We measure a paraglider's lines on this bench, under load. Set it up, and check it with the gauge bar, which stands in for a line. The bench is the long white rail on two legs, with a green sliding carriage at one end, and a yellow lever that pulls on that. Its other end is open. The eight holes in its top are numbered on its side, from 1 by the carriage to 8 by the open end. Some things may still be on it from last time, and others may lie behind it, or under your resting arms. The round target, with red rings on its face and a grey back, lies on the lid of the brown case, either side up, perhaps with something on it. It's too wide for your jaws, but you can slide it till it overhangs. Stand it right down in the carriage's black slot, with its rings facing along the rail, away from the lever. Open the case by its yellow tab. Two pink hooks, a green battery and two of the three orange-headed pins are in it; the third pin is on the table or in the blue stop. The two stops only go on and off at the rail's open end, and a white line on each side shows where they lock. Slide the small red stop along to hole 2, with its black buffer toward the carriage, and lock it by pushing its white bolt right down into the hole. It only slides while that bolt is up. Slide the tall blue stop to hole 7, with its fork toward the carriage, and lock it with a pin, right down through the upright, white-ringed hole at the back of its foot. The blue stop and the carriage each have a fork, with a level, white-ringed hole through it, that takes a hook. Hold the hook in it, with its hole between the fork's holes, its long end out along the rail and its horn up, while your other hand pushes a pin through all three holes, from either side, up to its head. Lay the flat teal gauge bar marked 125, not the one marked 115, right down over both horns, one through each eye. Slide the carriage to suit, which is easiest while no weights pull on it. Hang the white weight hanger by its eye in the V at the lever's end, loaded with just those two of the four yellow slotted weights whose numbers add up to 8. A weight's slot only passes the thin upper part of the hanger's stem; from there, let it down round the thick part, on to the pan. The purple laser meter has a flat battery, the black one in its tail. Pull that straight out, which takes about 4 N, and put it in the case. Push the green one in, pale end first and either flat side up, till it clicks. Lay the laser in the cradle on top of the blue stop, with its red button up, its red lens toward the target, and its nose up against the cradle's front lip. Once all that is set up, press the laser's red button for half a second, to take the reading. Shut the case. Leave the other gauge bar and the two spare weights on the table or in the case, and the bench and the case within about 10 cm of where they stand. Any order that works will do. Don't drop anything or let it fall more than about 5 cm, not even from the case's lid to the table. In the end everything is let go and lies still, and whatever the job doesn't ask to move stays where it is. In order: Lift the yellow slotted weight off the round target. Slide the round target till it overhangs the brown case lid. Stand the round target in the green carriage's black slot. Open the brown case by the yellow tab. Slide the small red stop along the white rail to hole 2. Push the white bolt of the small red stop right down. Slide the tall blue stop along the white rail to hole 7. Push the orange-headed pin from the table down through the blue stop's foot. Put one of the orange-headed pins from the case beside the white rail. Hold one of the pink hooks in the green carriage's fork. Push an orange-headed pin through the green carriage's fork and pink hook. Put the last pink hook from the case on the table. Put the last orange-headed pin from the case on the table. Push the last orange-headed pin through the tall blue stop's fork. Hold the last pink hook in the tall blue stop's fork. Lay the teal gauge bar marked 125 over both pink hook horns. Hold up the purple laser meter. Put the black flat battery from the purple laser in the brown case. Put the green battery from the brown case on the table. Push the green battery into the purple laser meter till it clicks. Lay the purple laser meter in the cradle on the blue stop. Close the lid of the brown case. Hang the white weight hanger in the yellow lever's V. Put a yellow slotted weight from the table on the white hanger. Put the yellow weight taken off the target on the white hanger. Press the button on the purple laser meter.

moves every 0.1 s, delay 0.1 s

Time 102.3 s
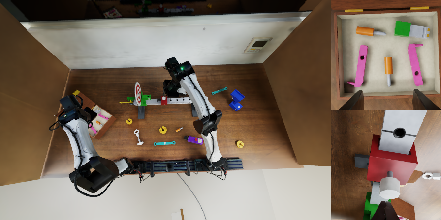C570 R494680338459591495519503402000 L387684305467591525558499581040

hold
hold
hold
hold
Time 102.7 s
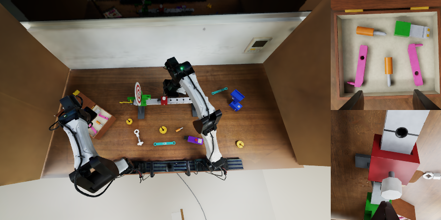C570 R494679338459591495519503402000 L387684305467591525558499581040

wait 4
R500502499
R500503499
R500507498
R501509496
R502505494
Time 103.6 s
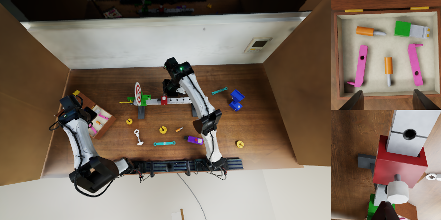C570 R493683339459591495519503402000 L387684305467591525558499581040

R502501493499499499500
R502498493
R502497493
R502500493
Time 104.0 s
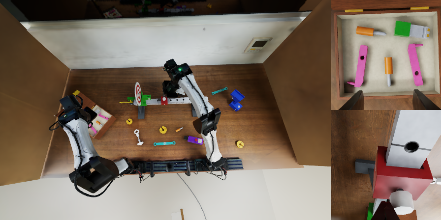C570 R493685340459591494519502402000 L387684305467591525558499581040

R502499492
R503495491
R503494490500499500500
R503497490
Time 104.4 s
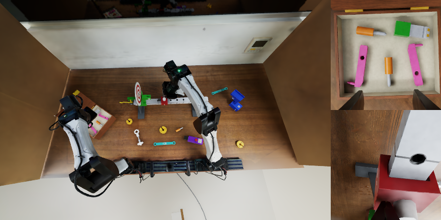C570 R493688340459591494519502402000 L387684305467591525558499581040

R503498490
R503500490
R503501490498498498500
R503501490498498498500
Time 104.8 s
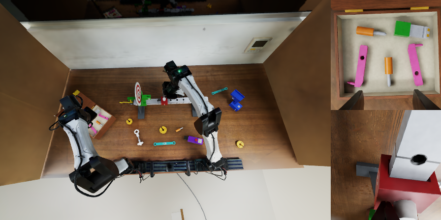C570 R493688340459591495519504402000 L387684305467591525558499581040

R502500491
R502500491
R502500491
R502500491
R502500491
R502500491
